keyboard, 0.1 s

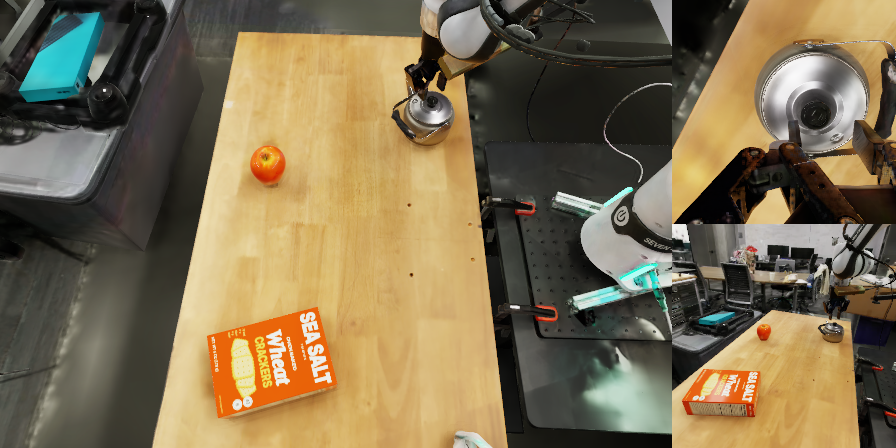R 200 683 655, 6 100 3, -87 7 -49, 40. Camera 809, 0 90 45, 100 0 0

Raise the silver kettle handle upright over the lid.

> a10 f4 s6 i2 l3
